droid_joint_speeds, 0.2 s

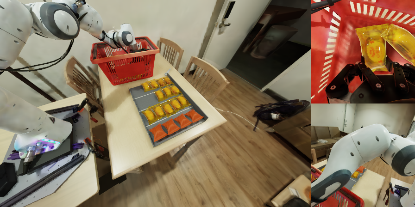R joints 38 62 -5 -65 -12 121 -52, 639 377 46, 8 -25 -96, -99 -10 -6, 52. Camera 385 -421 575, 29 53 -80, 88 -48 -1

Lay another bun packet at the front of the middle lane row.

[0.06, -0.50, 0.01, -0.18, 0.02, -0.40, 0.00, 0.41]
